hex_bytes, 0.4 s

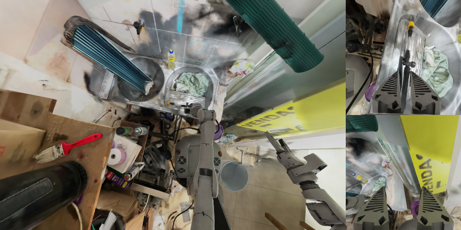R 570 687 -27, 4 63 78, 87 36 -33, 119. L 144 963 205, -11 93 34, 7 -34 94, 36. Camera 974, -1 99 15, 100 1 0

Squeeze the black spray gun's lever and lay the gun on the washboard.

8008008008008008000218048188028097FF7F8702
